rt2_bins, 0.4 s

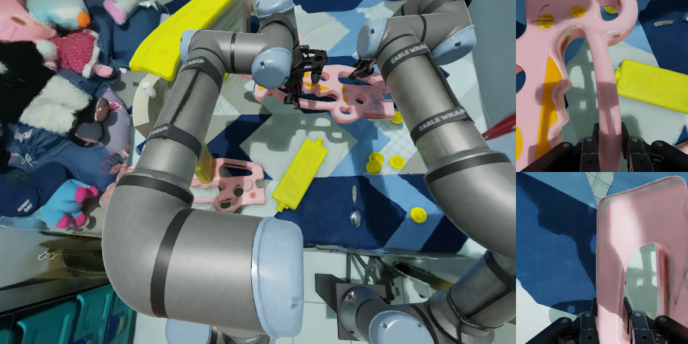R 763 -206 206, 7 29 -95, -96 26 1, 30. L 641 -17 204, -7 -29 -95, -97 23 0, 27. Camera 208 76 810, 30 4 -95, 5 -100 -3

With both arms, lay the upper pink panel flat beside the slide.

0 133 121 111 128 128 127 254 134 121 111 129 128 127 255
